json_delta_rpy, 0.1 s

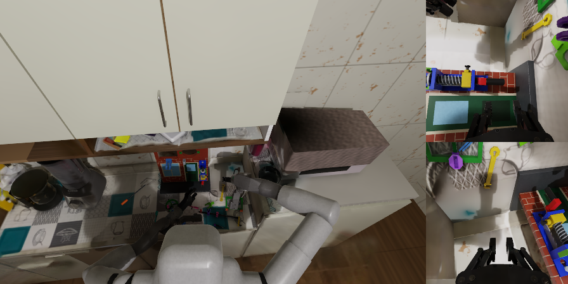R 523 -135 180, 52 23 -83, -9 97 21, 17. L 494 44 85, 82 -55 -16, -24 -8 -97, 34. Camera -78 -32 1231, 63 -2 -77, -1 -100 2

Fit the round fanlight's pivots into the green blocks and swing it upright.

{"left": {"position": {"x": -4.4, "y": 13.4, "z": -2.8}, "rotation": {"roll": -1.6, "pitch": 5.5, "yaw": 0.4}, "grip": 0.46}}
